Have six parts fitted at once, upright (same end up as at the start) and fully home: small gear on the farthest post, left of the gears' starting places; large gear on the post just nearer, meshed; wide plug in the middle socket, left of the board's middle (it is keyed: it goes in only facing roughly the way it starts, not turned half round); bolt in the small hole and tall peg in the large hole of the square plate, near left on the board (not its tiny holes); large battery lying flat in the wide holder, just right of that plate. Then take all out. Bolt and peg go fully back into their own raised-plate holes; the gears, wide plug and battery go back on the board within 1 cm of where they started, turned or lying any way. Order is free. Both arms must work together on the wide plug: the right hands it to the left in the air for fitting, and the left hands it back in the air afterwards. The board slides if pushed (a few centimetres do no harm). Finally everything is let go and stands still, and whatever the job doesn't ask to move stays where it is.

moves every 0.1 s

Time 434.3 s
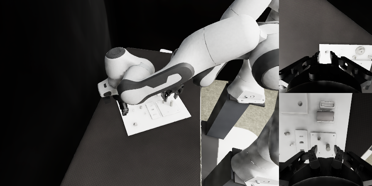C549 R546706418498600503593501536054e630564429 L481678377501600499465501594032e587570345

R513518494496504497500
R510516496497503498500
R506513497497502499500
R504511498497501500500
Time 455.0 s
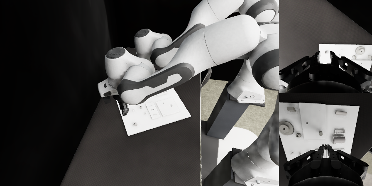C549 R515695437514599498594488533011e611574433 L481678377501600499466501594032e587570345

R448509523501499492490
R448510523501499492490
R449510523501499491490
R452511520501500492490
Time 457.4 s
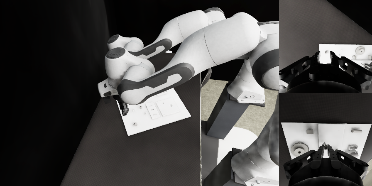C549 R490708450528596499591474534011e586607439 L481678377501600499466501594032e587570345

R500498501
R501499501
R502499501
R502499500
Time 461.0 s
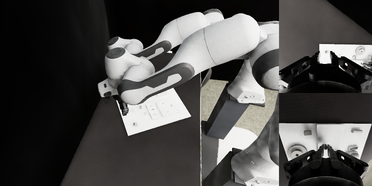C549 R492710451530596500590472533011e585609439 L481678377501600499466501594032e587570345

R491504500
R491504499
R492504499
R493504499
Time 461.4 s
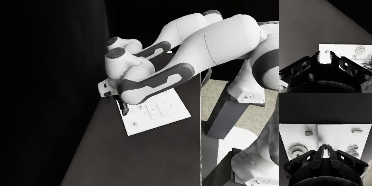C549 R491711451530595500590472533011e585610439 L481678377501600499466501594032e587570345

R494504499
R494504499
R494504499
R495500499
R497495499
R498491499
R499486499
R499486499
R499486499
R499487498
R500487498
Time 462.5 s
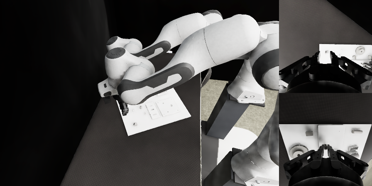C549 R490710451529596500590472533011e585610439 L481678377501600499466501594032e587570345

R500489498
R502492498
R504497498
R505501499
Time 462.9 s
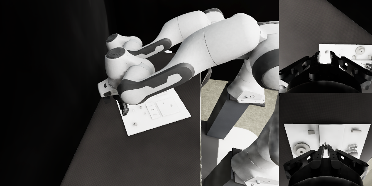C549 R489707450528596499591474533011e585608440 L481678377501600499466501594032e587570345

R505503501
R503503502
R501501502
hold
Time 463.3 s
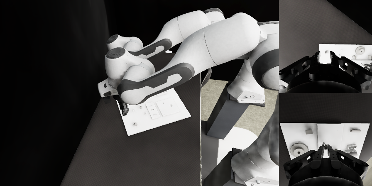C549 R491708450529596499590473533011e585608439 L481678377501600499466501594032e587570345

R498499500
R498499500
hold
hold
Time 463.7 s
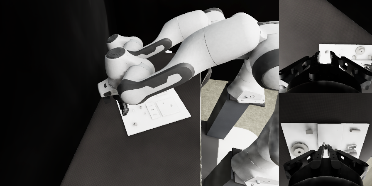C549 R491707450529596499591473533011e586608440 L481678377501600499466501594032e587570345

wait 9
R499503500
R499505500
R499507500
R499508500
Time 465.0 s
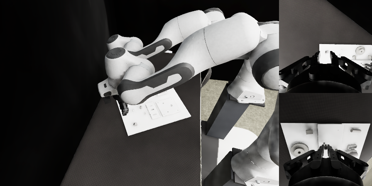C549 R491708450529596499591473533011e586608440 L481678377501600499466501594032e587570345

R499509501
R499509501
R498509501
R497509501
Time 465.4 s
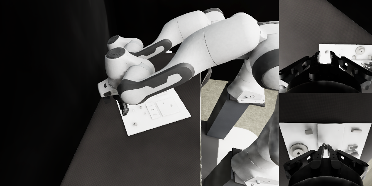C549 R491709450529596499591473533011e586608440 L481678377501600499466501594032e587570345

R496508501
R495508501
R494507501
R492507501
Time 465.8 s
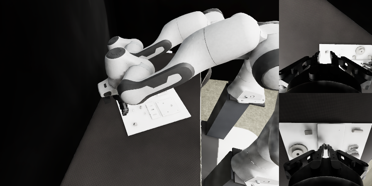C549 R491710450529596499591473533011e585608440 L481678377501600499466501594032e587570345

R492506501
R492505501
R492504501
R492504501
R492504500
R492504500
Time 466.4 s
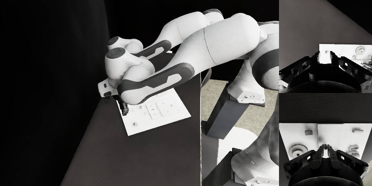C549 R491711451529596499591473533011e585609440 L481678377501600499466501594032e587570345

R493504500
R495504500
R498502500
R498500500
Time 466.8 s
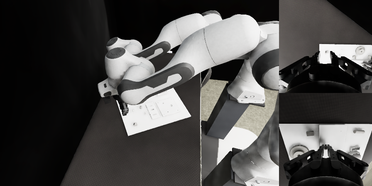C549 R490712451529596499591473533011e585610440 L481678377501600499466501594032e587570345

R498500500
R498500500
R499500500499500507490
R501500500499500513490
R503501500500500519490
R504501500500499523490
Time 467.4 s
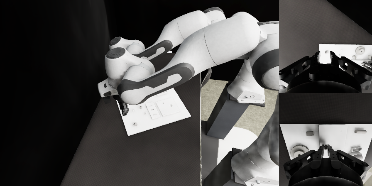C549 R490712451523597499592479532011e587605439 L481678377501600499466501594032e587570345

R505502500500499524490
R505502500500498523490
R505503500499498519490
R505503500499498514490
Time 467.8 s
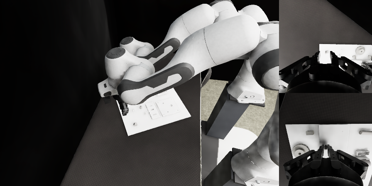C549 R491713450507600500595494532011e592595437 L481678377501600499466501594032e587570345

R504502500499499510490
R504501500499499507490
R504500500499499505490
R504501500499499505490
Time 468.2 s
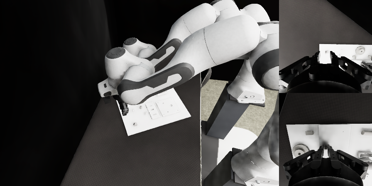C549 R491714450503600501595497532011e593594437 L481678377501600499466501594032e587570345

R504502500499498504490
R504504500498498504490
R504504500498498504490
R504504500498499504490
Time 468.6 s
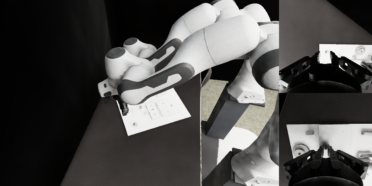C549 R491714450502600501595498532011e593594437 L481678377501600499466501594032e587570345

R504504500499499504490
R504504500499499503490
R504504500499499503490
R504504500499499503490
R504504500499499503490
R504504500499499503490
R502501500499499503540
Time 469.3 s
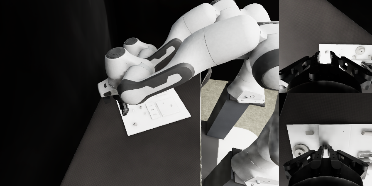C549 R491714450502600501595498532012e593593437 L481678377501600499466501594032e587570345

R500498500499499503540
R500489500499499503540
R503480499498499502540
R509468498498499501540
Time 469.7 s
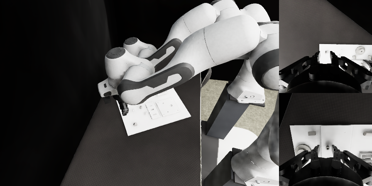C549 R489713450500600501595500532044e594593437 L481678377501600499466501594032e587570345

R516457498498499501540
R534461496499499500536
R552469494499499498527
R568479493500499497518
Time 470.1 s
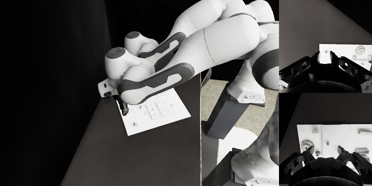C549 R490705449497600500595503533076e597588437 L481678377501600499466501594032e587570345

R575486492500499497509
R576490492
R576491492
R563491495
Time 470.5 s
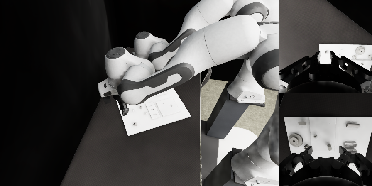C549 R506703446500600500594500534085e606578437 L481678377501600499466501594032e587570345

R563490495
R564490496
R568491495
R559492495
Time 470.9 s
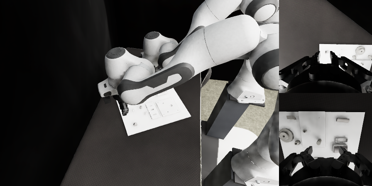C549 R518702445500600500594500534085e613572437 L481678377501600499466501594032e587570345

R557501495
R553509495
R551514496
R546514497
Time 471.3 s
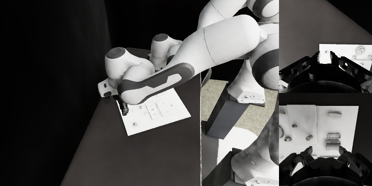C549 R527705444500600500594500534085e618569438 L481678377501600499466501594032e587570345

R536514498
R527512498
R521511498
R518511498
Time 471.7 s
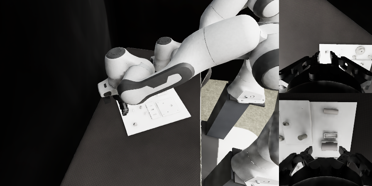C549 R531709444500600501594500534085e618569437 L481678377501600499466501594032e587570345

R516512498
R515514499
R515514499
R514514500
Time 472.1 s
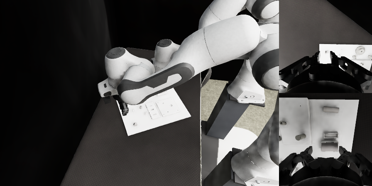C549 R531712443500600501594500533085e616570437 L481678377501600499466501594032e587570345

R514511500
R513507501
R513504501
R513502500
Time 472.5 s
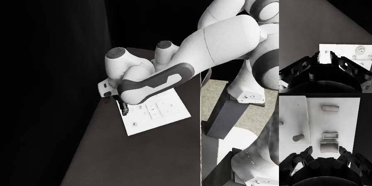C549 R531713443500600501594500533085e615571436 L481678377501600499466501594032e587570345

R513502500
R513502500
R512502500
R511500500
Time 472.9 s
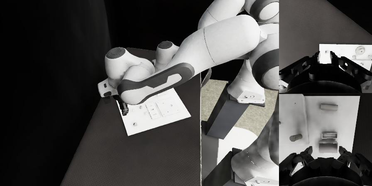C549 R533715443500600500594500533085e615571436 L481678377501600499466501594032e587570345

R508498500
R504496499
R502494499
R500495499
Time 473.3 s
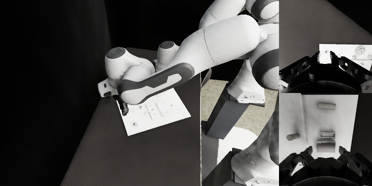C549 R534714443500600500594500533085e616570437 L481678377501600499466501594032e587570345

R500497499
hold
hold
R500502500
R500502501
R500502501
R500502501
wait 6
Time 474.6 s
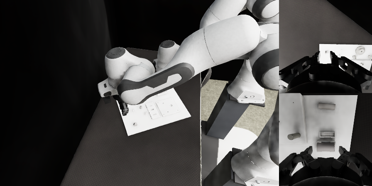C549 R535714443499600500594501533085e617570437 L481678377501600499466501594032e587570345

hold
hold
hold
R498499500
R498499500
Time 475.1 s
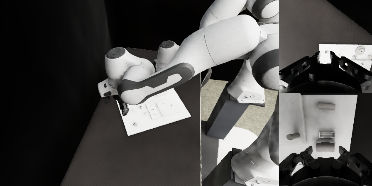C549 R535714443500600500594500533085e617570437 L481678377501600499466501594032e587570345

R498499500500500500460
R497499499500500500460
R497499499500500499460
R498500499500500499460
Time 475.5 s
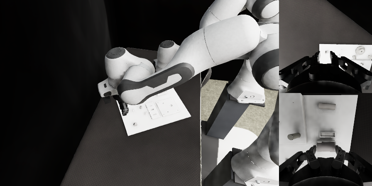C549 R534714443500600499594500533058e617570437 L481678377501600499466501594032e587570345

R498500500501500500460
R498501500501500500460
R499496500501500500460
R500490500501500500460
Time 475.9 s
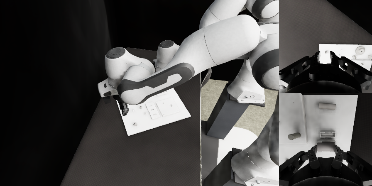C549 R534714443500600499594500533054e617570437 L481678377501600499466501594032e587570345

R499481501
R499472502
R496469516
R494469529
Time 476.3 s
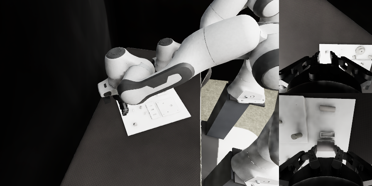C549 R534710445501600500594499534054e618569438 L481678377501600499466501594032e587570345

R495475528
R495487535
R498497535
R499503534
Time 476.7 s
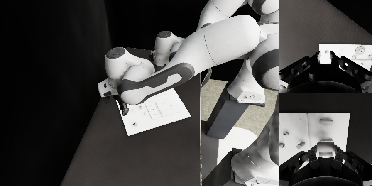C549 R532706454500600500594500533054e619568441 L481678377501600499466501594032e587570345

R498506530
R497511519
R497514509
R498516501
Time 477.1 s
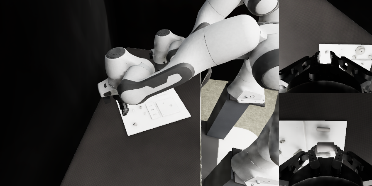C549 R532708461501600501594499533054e617569443 L481678377501600499466501594032e587570345

R497515498
R496514498
R495512498499500503490
R495511499499500503490
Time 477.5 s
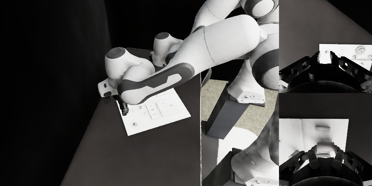C549 R532712460502600500594498533054e615571442 L481678377501600499466501594032e587570345

R495511500499500503490
R496508500499500503490
R496506499500500503490
R496505499
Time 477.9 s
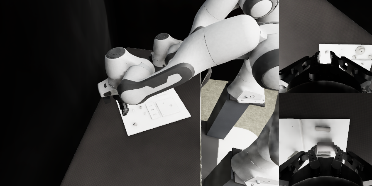C549 R532713460502600500594498534054e614571442 L481678377501600499466501594032e587570345

R496505499
R496505499
R497505499
R498505499
R500505500
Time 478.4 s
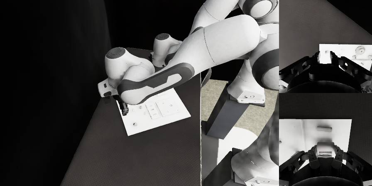C549 R531713460500600500594500533054e613572442 L481678377501600499466501594032e587570345

R501505500
R502504500
R502504500
R501501500500500500530 L500500500500500500540
